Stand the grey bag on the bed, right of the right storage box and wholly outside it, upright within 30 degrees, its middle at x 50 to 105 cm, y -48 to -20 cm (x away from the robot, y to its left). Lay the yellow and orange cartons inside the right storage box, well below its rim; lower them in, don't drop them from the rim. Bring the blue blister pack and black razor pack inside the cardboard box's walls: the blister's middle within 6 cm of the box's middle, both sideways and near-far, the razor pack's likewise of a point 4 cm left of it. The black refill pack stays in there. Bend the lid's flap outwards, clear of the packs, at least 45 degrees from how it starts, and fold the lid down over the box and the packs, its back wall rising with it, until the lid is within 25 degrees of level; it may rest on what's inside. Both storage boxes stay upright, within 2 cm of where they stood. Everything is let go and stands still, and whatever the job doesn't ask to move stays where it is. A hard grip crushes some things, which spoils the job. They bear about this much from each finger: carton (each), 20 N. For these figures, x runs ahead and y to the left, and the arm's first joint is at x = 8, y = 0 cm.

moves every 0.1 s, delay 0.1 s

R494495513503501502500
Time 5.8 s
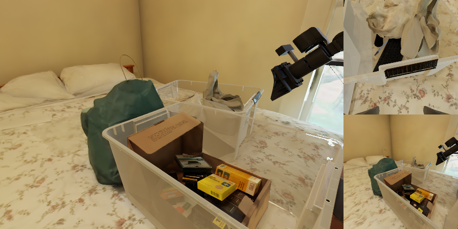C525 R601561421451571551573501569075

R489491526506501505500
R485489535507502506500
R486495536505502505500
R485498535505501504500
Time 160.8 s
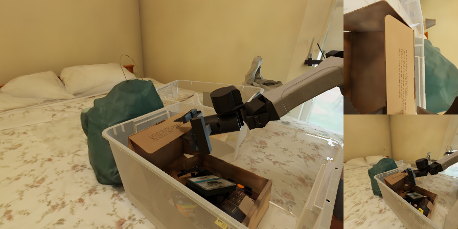C525 R503576386412536530472408529053

R492513496500497497500
R493513496501497498500
R495512496501497498500
R497508497
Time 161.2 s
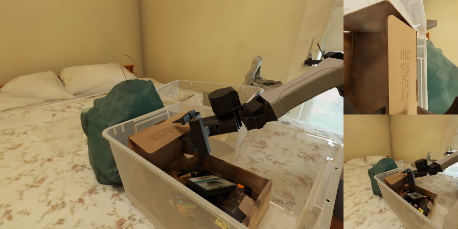C525 R501578385412537528471409529053

R498503498
R498499499
R499498499
hold
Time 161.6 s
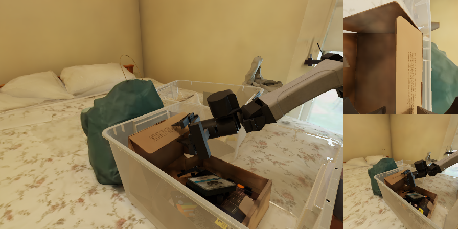C525 R501580385412539527469409528053

hold
R500499500500500500460
R500499500500500500460
R500499500500500500462
R501505498499500498482
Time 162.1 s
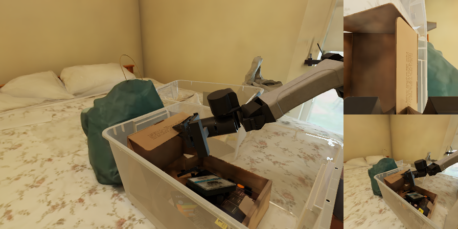C525 R500576386411535528473408526014

R506519495498499494491
R506519496498499495491
R505518496498499495491
R505510496498499495491
R504498498498499495491
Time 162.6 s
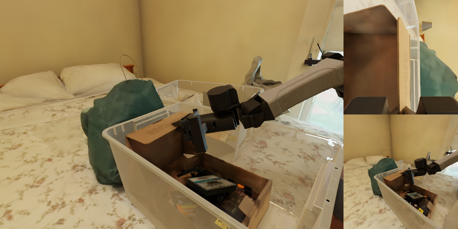C525 R499574387410533529474407526009

R504487498496499495492
R503477499494500496492
R507475495489500493491
R511474491485500490492
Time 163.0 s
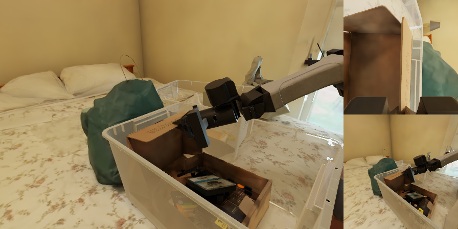C525 R501572386414543526465411529009

R516475486482500490491
R518478483481501490492
R522484479485501494492
R524488475489502498492
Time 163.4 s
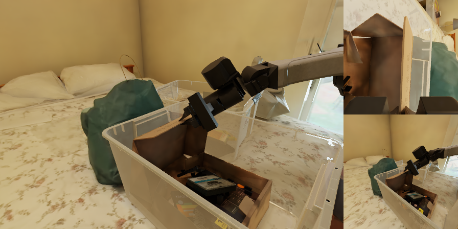C525 R506569381422560518450423540009

R527494474494502500492
R532497469498501501492
R532498468501501504492
R531498469504502506492
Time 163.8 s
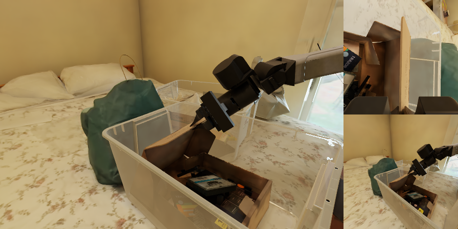C525 R515570372425565514446429546007

R521493478503501506493
R519493480503501506493
R518495481503501507493
R520497480504501506494
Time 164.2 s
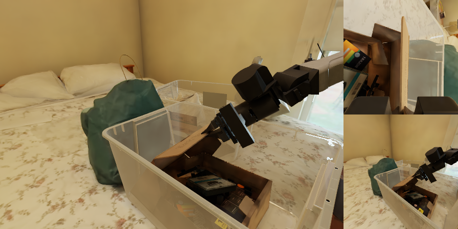C525 R522572366423561517450425543006

R515495485502501504494
R512495488502501505494
R510496489502501506494
R511497488502500505494
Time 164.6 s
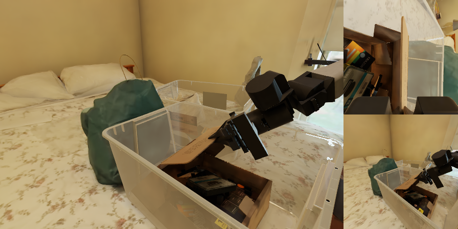C525 R526573362421558519452422540006

R510497489502500504494
R509497490502500504494
R509497490502500504494
R509497490501500504494
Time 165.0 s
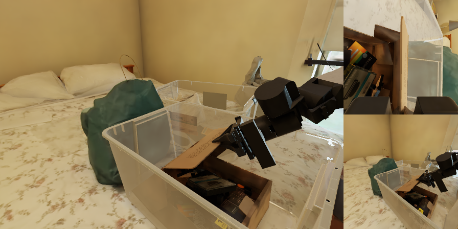C525 R528574359420556521454420538006

R509497491501499503494
R507496493501499503494
R505495495
R504494496
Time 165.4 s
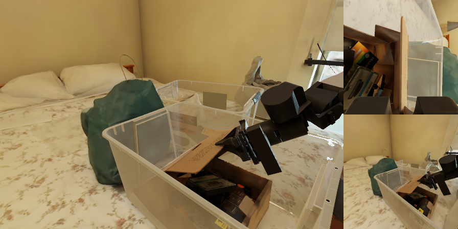C525 R530575358419554522455418537006

R503493497
R503493496
R502493497
R501493499
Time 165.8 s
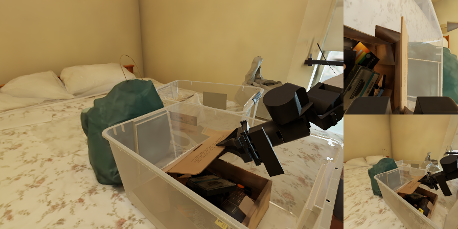C525 R531575357419554522455418537006

R500493500
R500494500
R499495500
R499496500
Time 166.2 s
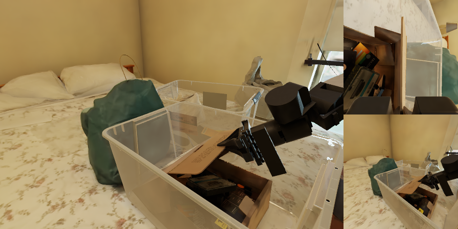C525 R531575356418554521456418537004

R499496501
R500496500
R499496500
R500496500
R500496500
R500496500
R499496500
R499496500
R499497500
R500497500
R499497500
R499497500
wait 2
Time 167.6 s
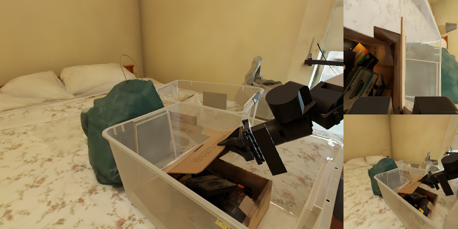C525 R531574356418553521456418537004

hold
hold
hold
R499499500500500500529
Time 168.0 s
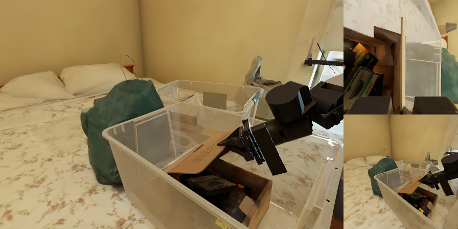C525 R531574356418553521456418537004

R499499500500500500529
R499499500500500500524
R499502500
R499503500
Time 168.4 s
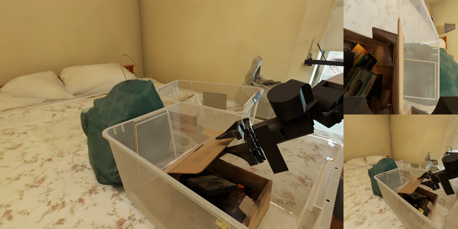C525 R531573356417552521457418537033

R499503501
R499503500
R499503500
R508497498
R518491496
R525485493
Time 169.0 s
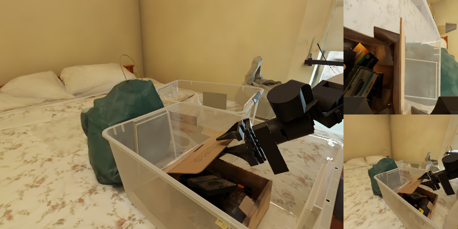C525 R532573356418554521455418536033

R531480494
R523484500496506500495
R514489506492511498495
R498488510487515498490
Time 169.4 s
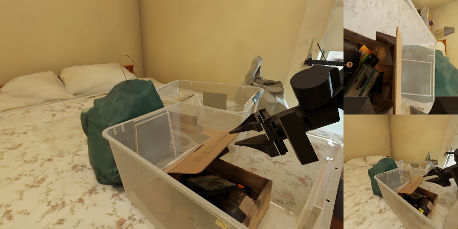C525 R539566353418555519454419537028

R485479511482518501494
R477486514480519501490
R476501520479520499500
R475520522480518498494
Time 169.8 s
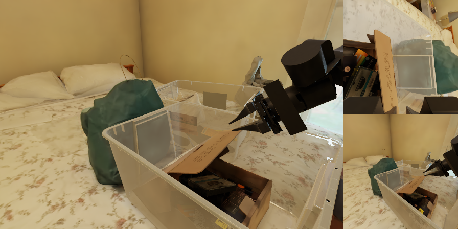C525 R537558354422558521458425552017

R475531523481516497500
R477538523482514496500
R477538523483514495500
R477537523483513496500
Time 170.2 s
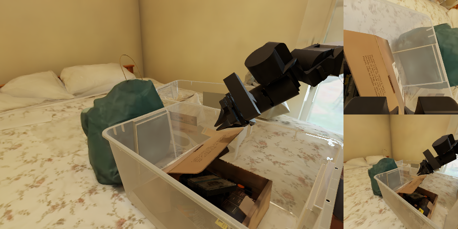C525 R529564362428566524468439572010

R476536523483513497500
R477536523483513496496
R477537523484513496500
R485538514486511496495
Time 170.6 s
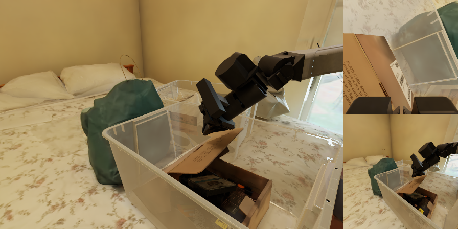C525 R521573370434572523476451584002

R495540506488509495500
R507538494491506494500
R513535488493505495500
R520536485495504492500
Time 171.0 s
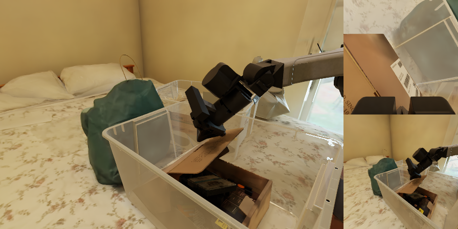C525 R519581371438576520481461590000

R526534480495503489500
R526525476495502489500
R526524477495502489500
R521519484496502491500
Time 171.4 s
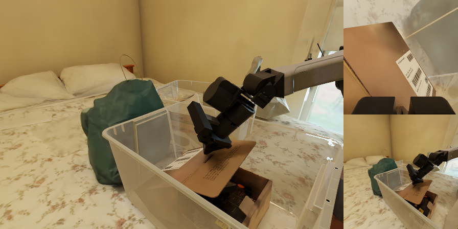C525 R525589366446582518479466592000

R518518487496502492500
R516519489496502493500
R516520489497502493500
R515520490497502493500
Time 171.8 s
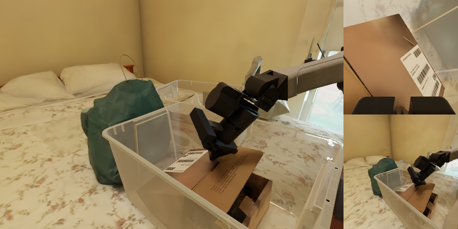C525 R529591362451585517478469592000

R515520490497501494500
R514520491498501494500
R514521492498501494500
R512518494498502495500
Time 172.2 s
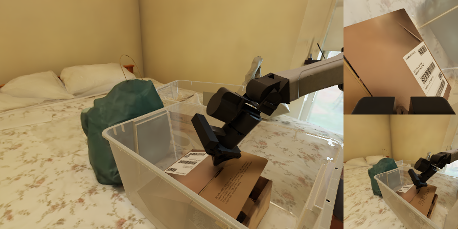C525 R531594359454587515476471593000

R513519494498502495500
R512517495498501495500
R511515497499501496500
R508512499499501497500
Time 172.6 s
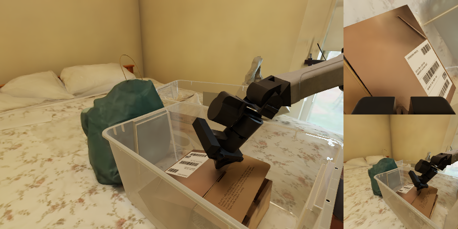C525 R533595358455588515476472593000

R508512499499502497500
R508511500499502497500
R507511500499502497500
R506509500
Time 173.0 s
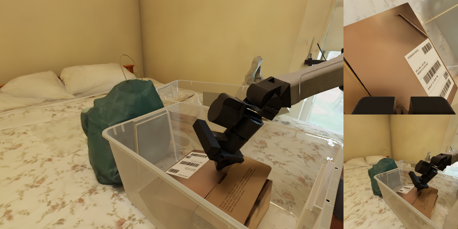C525 R533596358456589514476473593000

R503505500
R502503501
hold
hold
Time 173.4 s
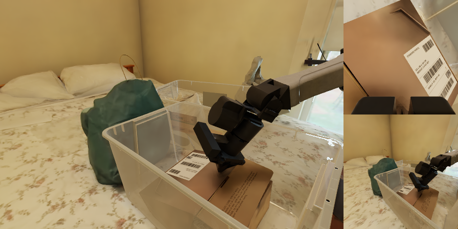C525 R535598357458590514477474594000

hold
R501477501501500500514
R503455501500500500505
R505440497498506505524
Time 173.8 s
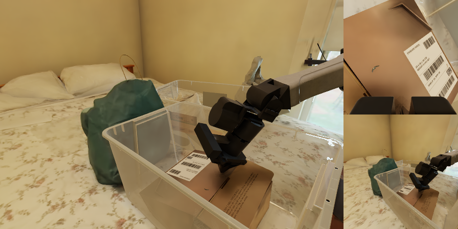C525 R538597358463592515476475594005

R502435493496512513516
R513436490495518513540
R520436488495520513522
R521436488495522514537
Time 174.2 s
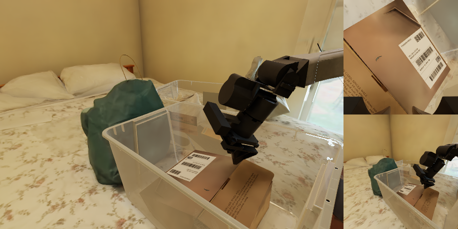C525 R543583356462591515486478597045

R522437489495523514521
R513453495497518512512
R501468499498512510500
R496480502500507507500
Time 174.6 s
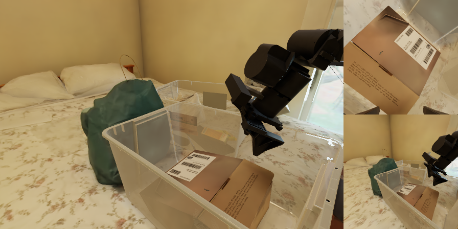C525 R550569352458589519506482598074

R496486502500504505500
R495486502501502505500
R495486502501501505500
R496487502501501504500
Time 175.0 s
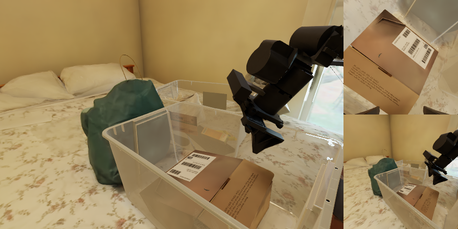C525 R550568352457588520510482598074

R498491501
R499494501
R501498500
hold
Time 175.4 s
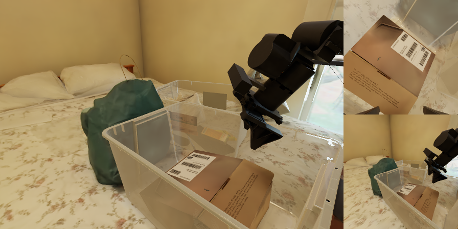C525 R549565352454586521511482598074

hold
hold
hold
hold
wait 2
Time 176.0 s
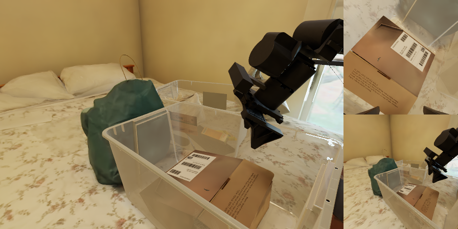C525 R549565352454586521511482598074

hold
hold
hold
hold
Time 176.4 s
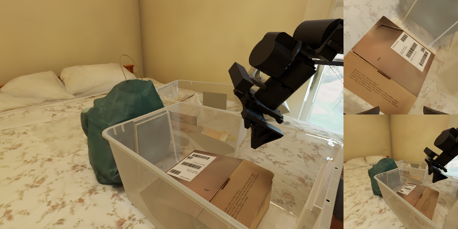C525 R549565352454586521511482598074

hold
hold
hold
hold
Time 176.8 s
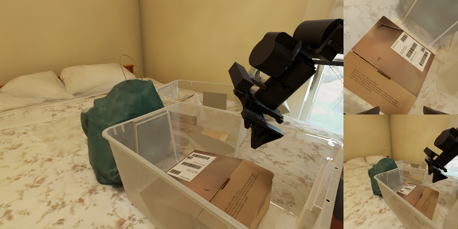C525 R549565352454586521511482598074

done
